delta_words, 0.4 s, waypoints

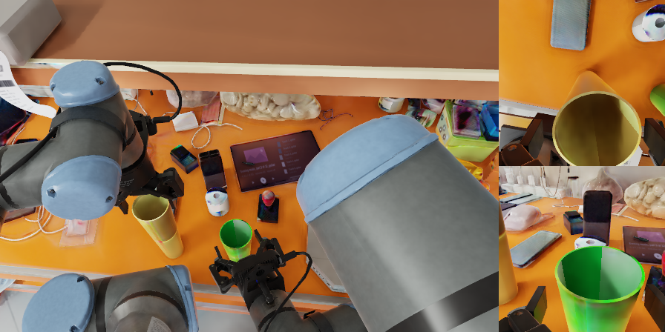R -62 686 329, -38 31 87, 92 0 40, 87. L -222 569 346, 0 100 2, 99 0 10, 88. Camera 769, -4 79 61, 100 5 0

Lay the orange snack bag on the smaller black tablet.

R right 14 up 29 near 30 tipaway 0 open 1 L up 86 near 1 tipaway 0 close 1
